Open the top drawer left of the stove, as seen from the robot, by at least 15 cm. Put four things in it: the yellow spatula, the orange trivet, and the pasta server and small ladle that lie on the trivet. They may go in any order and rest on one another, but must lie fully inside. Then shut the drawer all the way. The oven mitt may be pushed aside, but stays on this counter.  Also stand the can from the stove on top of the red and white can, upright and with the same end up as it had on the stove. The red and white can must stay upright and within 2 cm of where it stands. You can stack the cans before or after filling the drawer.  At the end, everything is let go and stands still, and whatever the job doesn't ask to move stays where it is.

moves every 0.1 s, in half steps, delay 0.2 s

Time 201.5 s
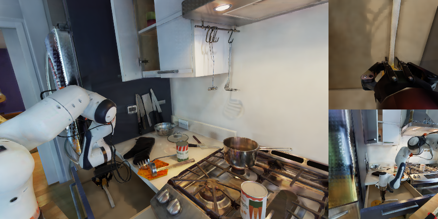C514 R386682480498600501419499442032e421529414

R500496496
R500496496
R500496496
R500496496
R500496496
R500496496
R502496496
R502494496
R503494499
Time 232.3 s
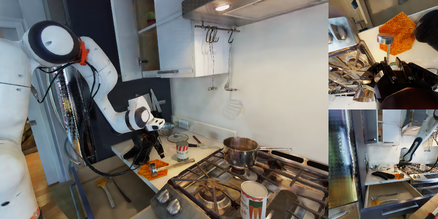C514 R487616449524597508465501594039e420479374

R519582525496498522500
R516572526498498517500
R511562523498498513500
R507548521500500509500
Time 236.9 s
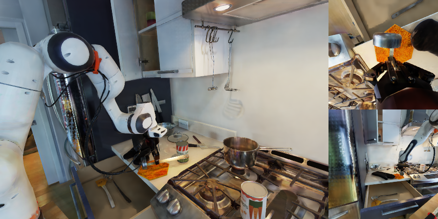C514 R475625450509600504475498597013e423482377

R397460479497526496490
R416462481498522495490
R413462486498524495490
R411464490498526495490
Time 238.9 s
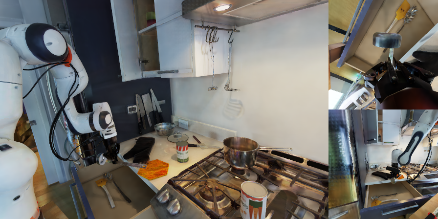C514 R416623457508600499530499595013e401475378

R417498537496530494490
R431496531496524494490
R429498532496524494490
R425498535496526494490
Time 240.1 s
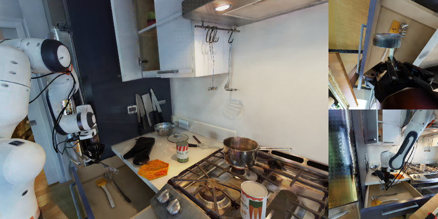C514 R384629470506600495560500580013e394482390

R449560531498522495490
R463550526498516495490
R473560527501512494490
R483568530502510492490e459550547
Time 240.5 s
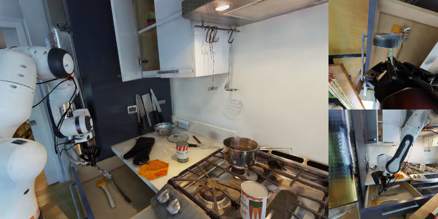C514 R377637472505600492567503574013e392487397

R488578530504510493490e453558550
R485562526504508493490
R479566525503508495490
R478568527504508497490
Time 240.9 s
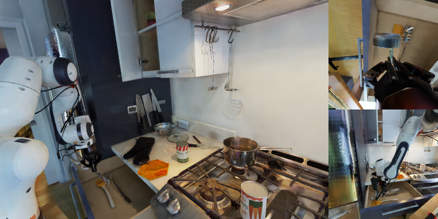C514 R377648474506599491569502572013e389495404

R480578528504510497490e449564540
R483562525504510497490e447552530
R483566525503508495490
R478566527504504495490
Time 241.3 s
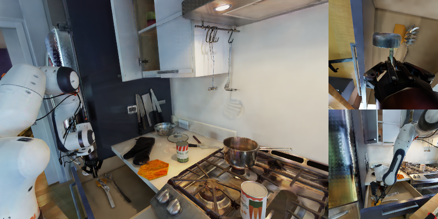C514 R376660475506599491572502569013e385503410

R480566528
R483552525
R487546522e457546515
R485536522e453538510
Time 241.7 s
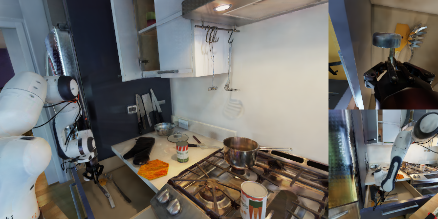C514 R375671476507599491573501569013e381511414

R483528521
R480520519
R482516518
R486512515
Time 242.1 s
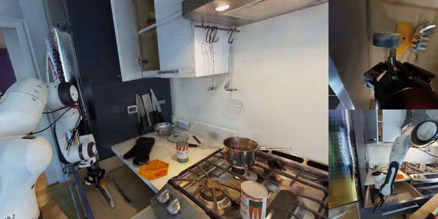C514 R375677477507599491574501568013e378517416

R488510516e467516499
R487508514e465514499
R484508514
R482506514
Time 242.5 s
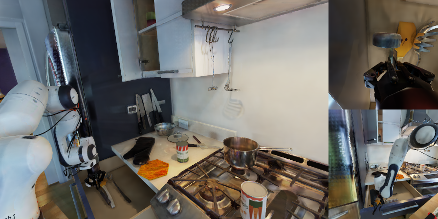C514 R375681477507599491574501567013e377521417

R482500514
R486494515
R487490514
R485486513
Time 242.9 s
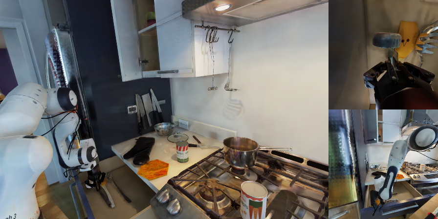C514 R375683477507599491574501568013e375523418

R485486513501500498519
R483486512501500498519
R484488510501500498519
R489490504500500500510
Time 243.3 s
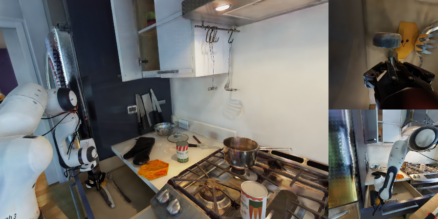C514 R374683478507599492574500568021e374523418

R496492498
R503494495
R505494494
R504494493
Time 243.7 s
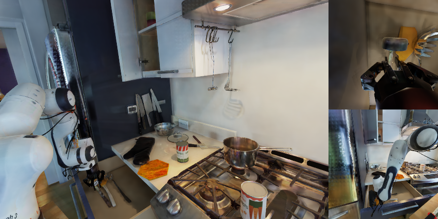C514 R372682480508599493573499568031e373523417

R501496494
R499496493
R500496496
R500496496
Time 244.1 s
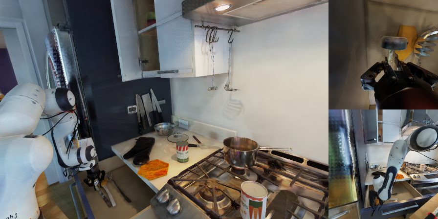C514 R373682479508599493573499568031e373523417

R498498495
R497498496
R495500496
R495500497
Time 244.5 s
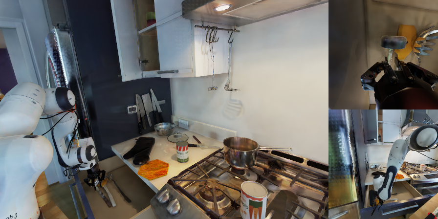C514 R374682479508599492574499568031e373522417

R496500500
hold
hold
hold
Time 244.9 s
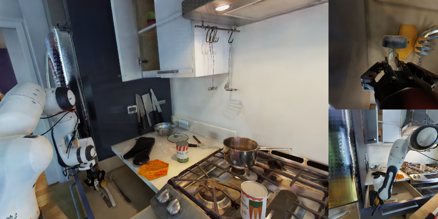C514 R373681479507599492574500568031e373522417

hold
R502464501
R500428500
R501384498
R503352495
R509336491498494499506
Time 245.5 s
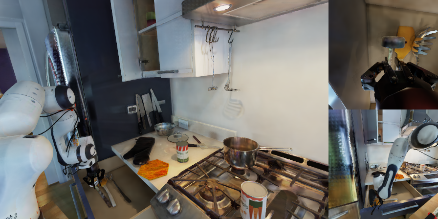C514 R373676480507600493574500567031e374516415

R518330486499490497506
R528334483499484497514
R537338480499480497509
R550344480499474497516
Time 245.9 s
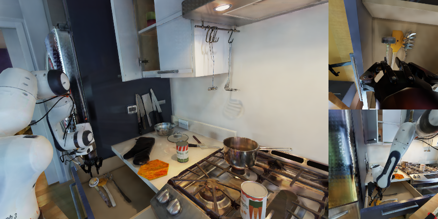C514 R372652481506600493573501568039e377500407

R561348481501470498508
R588368479501464498512
R609384478500460500505
R618422478500462500506
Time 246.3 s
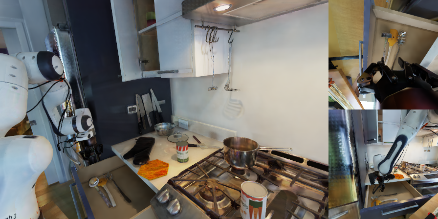C514 R379629479506600494564501577056e382487396

R617452479500464500500
R609474482501466498500
R575488488501474498500
R572494493501474498500
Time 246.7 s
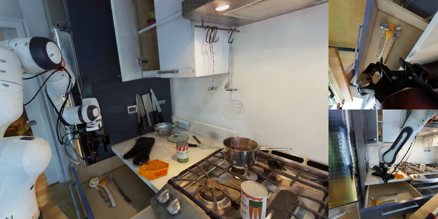C514 R396619476505600494551502586062e388479388

R577498498503472499500
R592498498504470500500
R577500502505476498500
R581500504505476498500
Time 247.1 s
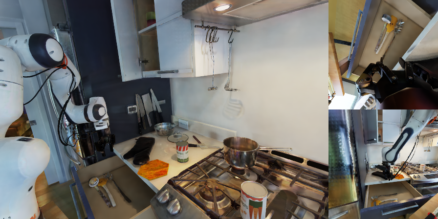C514 R406619473505600494540504591062e392478386

R582500505507474499500
R593500505507472499500
R577500507507478499500
R580500506504478500500
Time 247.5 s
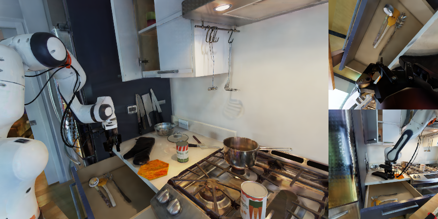C514 R418619472504600495530504595062e396478386

R581502506506476501500
R592502507506472501500
R574502512506478501500
R581504513506478501500
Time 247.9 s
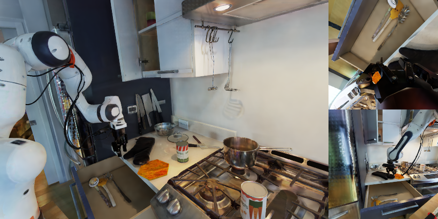C514 R430618469504600495520504598062e400478385

R583506516506476501500
R594506517506474501500
R576510522506480501500
R581514522506478501500
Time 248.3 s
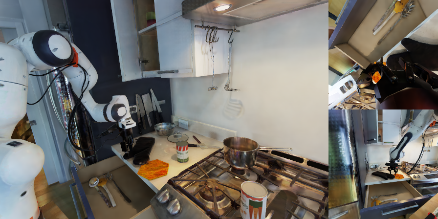C514 R441618467504600496509503600062e403479384

R584516523504476502500
R594516522504472502500
R578516523504478502500
R582516520504478502500
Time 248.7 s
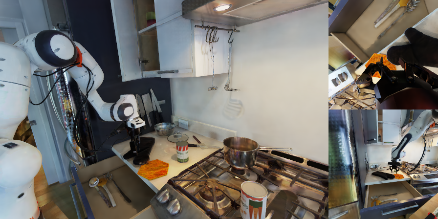C514 R453617465503600498499502600062e407480384

R584516519504476502500
R594516517503474504500
R578516518501480503500e548532519
R582516515501478503500e551536518
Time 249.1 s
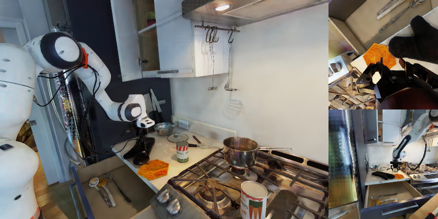C514 R464618465503600499488501599062e412482385

R586516515501476503500
R598516513499472502500
R582516514499478502500
R584526514499480502500
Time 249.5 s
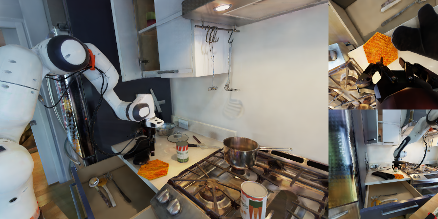C514 R475618463501600500478500598062e418484385

R583536516499480502500
R583540516499478502500
R576540517499482502500
R562546519501486503500
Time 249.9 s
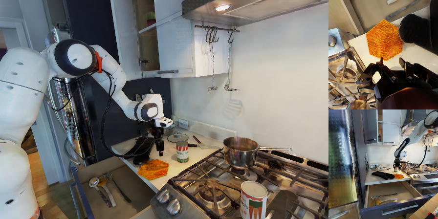C514 R486619462501600500469500595062e423488386

R548548521501492503500
R536548522501494503500
R529546523
R526540524
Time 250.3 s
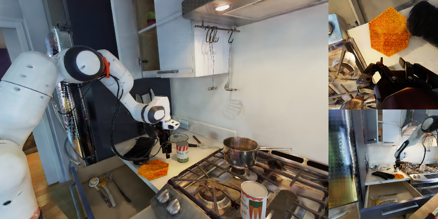C514 R493624462500600500466500594062e428492388

R525536521
R523534520
R524534519
R524534519
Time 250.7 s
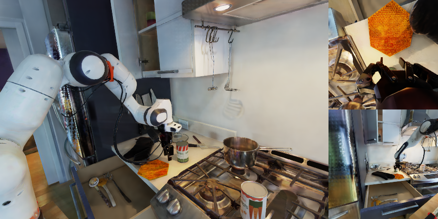C514 R495627462500600500465500594062e430495389

R522530519
R518526518
R515522519
R514518518
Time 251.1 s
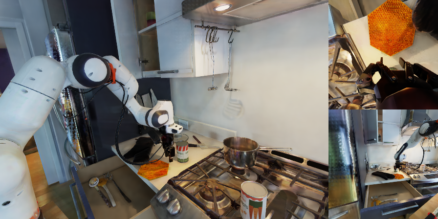C514 R496629462499600499465500594062e431496390

R514516518
R514516518
R513516515
R510514512
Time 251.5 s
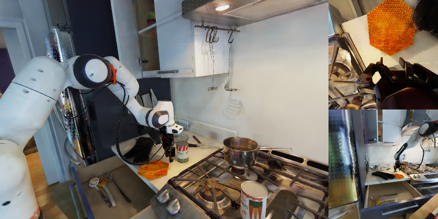C514 R497629463499600500465500594062e432498390

R505508507
R503502504
hold
R500496500
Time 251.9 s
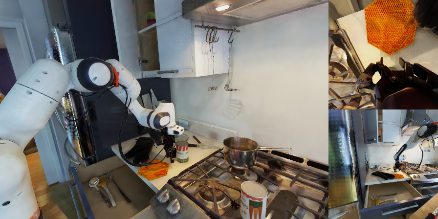C514 R498632464499600500464499593062e433500391

R499496497
R499498497
R499498497
R499498497
R499498497
R499498497
R499498497
R497498496
R497498496
R497498496
R497498496
R497498496
R497498496
R499496497
R499496497
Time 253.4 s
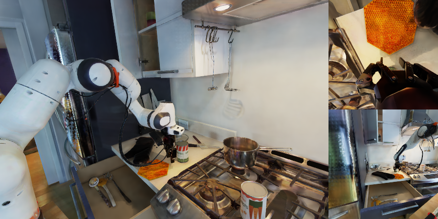C514 R498632465499600501464499593062e433500392

hold
hold
hold
hold
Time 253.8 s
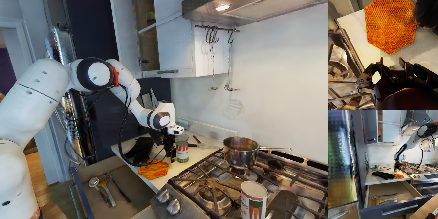C514 R498631464499600501464499593062e433499391

hold
R500508500
R498512499
R498514499
R499520502
R499522502
R500522504
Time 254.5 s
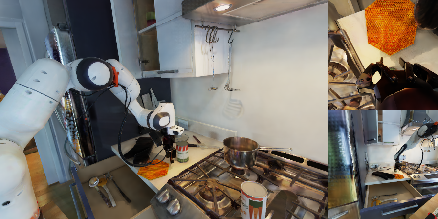C514 R497632464499600500464499593062e433499391

R500526504
R501530507
R501528507
R503530508
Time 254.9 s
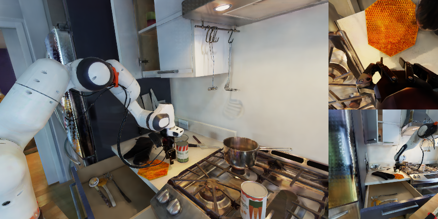C514 R497633463499600500464499593062e433499391

R503530508
R504530511
R504528511
R504528511
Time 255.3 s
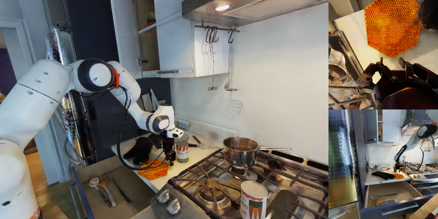C514 R496636463499600500464500593062e433500392

R504528511
R505528512
R505528512
R505528513
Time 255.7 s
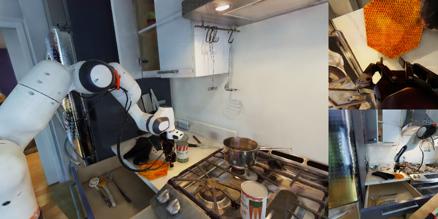C514 R496638462499600500464500593062e434501392

R505528513
R506528514
R506530514
R506530514
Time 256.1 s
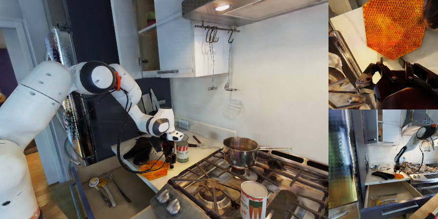C514 R496639462499600500464500593062e434502393

R500500500
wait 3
R493498501
R488498501
R474498498
R464498496
R458498491
R455498487
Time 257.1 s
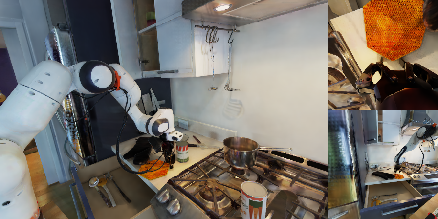C514 R495639462500600501464499593062e433501392

R459498484
R467498486
R470500488
R474500489
